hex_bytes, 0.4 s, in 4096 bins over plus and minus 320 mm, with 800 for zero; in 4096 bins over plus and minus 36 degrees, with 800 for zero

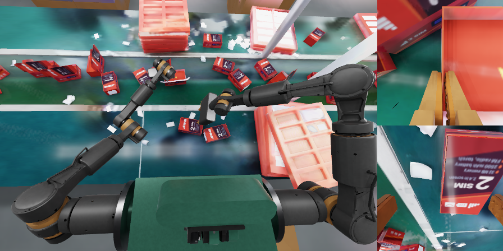R 95 737 295, -29 96 6, -13 2 -99, 72. L -123 781 569, -3 93 38, 99 -3 15, 2. Camera 857, 4 95 31, 100 -5 0

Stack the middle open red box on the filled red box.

93A8EE6FD8EF699812015800800800800800800FFF
